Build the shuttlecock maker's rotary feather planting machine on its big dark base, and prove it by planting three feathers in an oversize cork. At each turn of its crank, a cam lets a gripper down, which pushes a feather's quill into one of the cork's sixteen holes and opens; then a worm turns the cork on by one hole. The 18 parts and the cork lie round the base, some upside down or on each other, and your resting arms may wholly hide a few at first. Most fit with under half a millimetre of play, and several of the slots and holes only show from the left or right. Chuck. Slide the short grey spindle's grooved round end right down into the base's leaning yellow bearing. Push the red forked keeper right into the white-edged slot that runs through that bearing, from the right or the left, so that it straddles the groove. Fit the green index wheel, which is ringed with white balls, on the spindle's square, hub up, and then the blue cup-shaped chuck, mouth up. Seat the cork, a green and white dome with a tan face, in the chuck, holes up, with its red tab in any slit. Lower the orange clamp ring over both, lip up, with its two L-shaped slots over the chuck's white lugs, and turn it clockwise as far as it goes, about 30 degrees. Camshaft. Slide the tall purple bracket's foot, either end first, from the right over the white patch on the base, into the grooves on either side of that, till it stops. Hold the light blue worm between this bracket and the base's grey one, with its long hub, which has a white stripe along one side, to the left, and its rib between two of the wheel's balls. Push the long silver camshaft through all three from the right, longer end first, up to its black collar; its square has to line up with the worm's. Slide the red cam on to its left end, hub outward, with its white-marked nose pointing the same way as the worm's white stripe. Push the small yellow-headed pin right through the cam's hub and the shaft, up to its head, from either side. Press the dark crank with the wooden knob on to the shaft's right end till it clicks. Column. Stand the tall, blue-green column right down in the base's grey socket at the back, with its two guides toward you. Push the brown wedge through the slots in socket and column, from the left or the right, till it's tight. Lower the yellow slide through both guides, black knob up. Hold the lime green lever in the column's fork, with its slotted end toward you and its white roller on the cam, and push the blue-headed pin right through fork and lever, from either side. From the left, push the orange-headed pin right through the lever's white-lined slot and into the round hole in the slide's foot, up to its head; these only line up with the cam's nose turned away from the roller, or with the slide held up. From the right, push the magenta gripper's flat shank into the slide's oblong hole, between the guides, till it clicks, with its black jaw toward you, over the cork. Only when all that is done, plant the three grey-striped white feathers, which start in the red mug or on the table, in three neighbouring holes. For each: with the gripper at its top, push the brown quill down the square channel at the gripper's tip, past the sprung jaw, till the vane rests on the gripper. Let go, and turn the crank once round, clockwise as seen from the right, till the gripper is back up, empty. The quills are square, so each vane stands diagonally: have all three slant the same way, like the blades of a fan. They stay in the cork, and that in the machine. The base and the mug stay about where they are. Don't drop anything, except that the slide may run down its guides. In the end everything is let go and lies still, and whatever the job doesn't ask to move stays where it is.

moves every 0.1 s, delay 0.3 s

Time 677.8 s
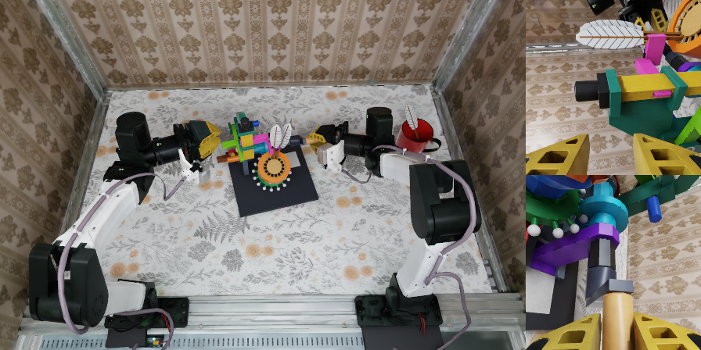C560 R524705395412530536489412546018 L471670374590515541486599494026

R499499506497501499500
R499498507
R499499507
R498499508
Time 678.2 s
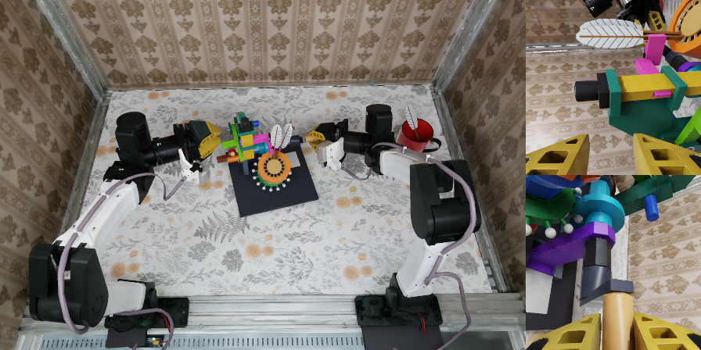C560 R524704396412531536488412547018 L471670374590515541486599494026

R498499509
R498499511
R498499512
R498500512
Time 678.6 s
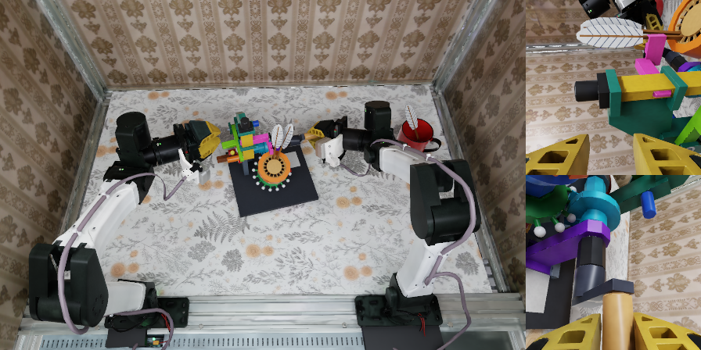C560 R524703398413533537488413548018 L471670374590515541486599494026

R498501512
R498501513
R498502512
R497503513
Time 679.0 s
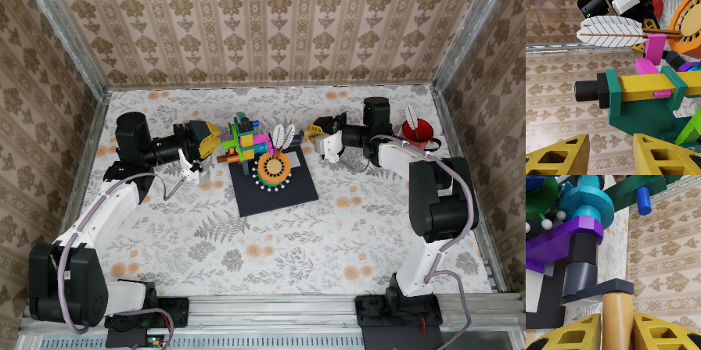C560 R523702400413533537488413549018 L471670374590515541486599494026

R497504513
R497505513
R498506513
R498507513
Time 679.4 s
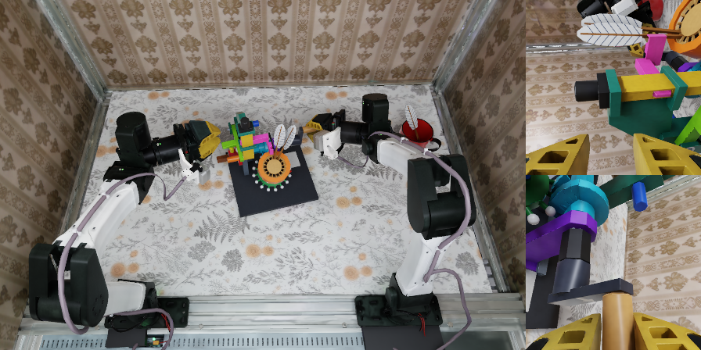C560 R523702402413533536488413548018 L471670374590515541486599494026

R497507512
R497509512498500500500
R497510512
R498511513
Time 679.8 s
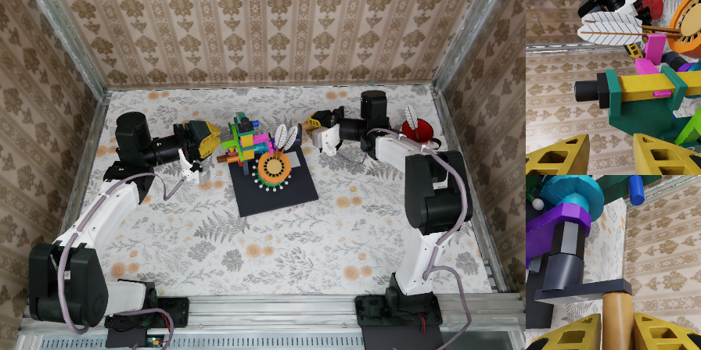C560 R522702405413532536488413548018 L471670374590515541486599494026

R498512513
R498513512
R498514512
R499516511
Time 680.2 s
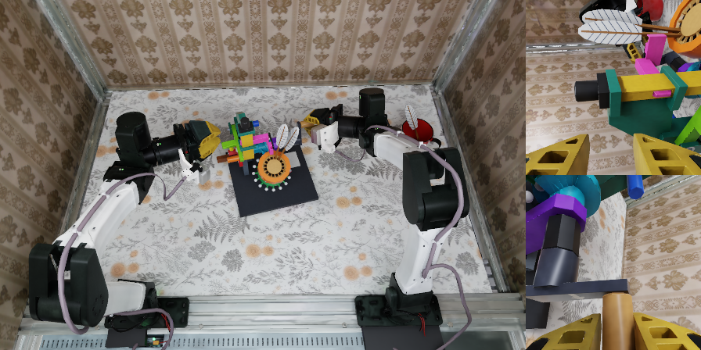C560 R522702407413533536488413548018 L471670374590515541486599494026

R499517511
R499518511
R498520511
R498521510498501500500
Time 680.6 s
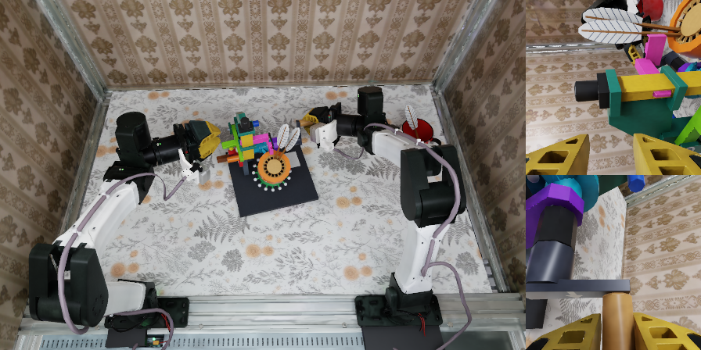C560 R521703409413533536488413548018 L471670374590515541486599494026

R498523509
R499524508497501499500
R499526508496501499500
R500527508496501499500
